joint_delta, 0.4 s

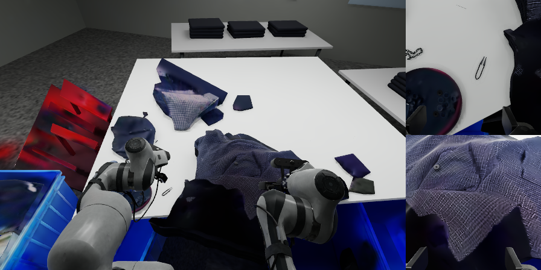R joints -5 -63 -6 -160 1 123 -10, 348 -261 395, 46 3 -89, 1 -100 -3, 90. L joints 5 -30 4 -155 4 138 26, 420 274 265, 24 3 -97, -33 -94 -11, 89. Camera -61 8 1096, 69 5 -72, 9 -100 2

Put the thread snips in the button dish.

L502788485587482593659501
